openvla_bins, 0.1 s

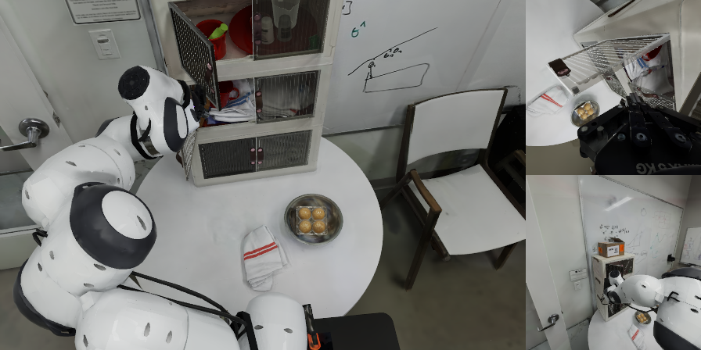R -155 -164 1161, 27 6 96, 32 -95 -3, 0. Camera 1389, 0 -56 -83

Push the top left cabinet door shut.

136 122 132 128 123 123 1
